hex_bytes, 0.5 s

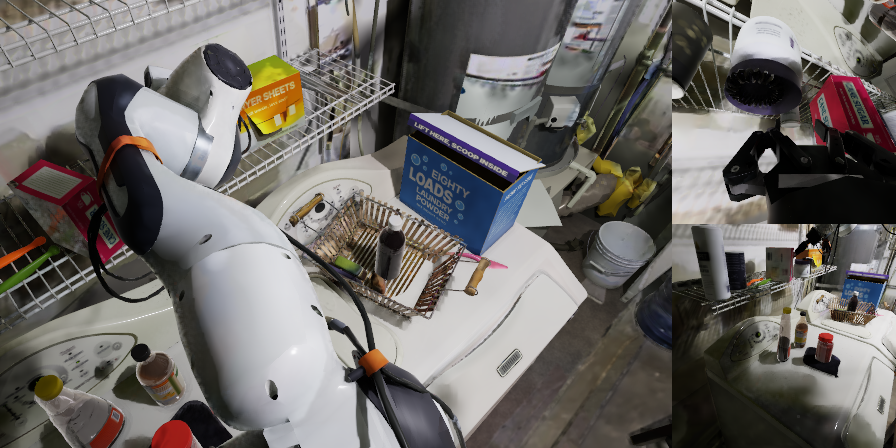R -361 505 573, -67 70 24, -35 -2 -94, 64. Camera 908, 0 75 66, 100 0 0

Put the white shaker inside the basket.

7F97FF98480A7FA80C45E
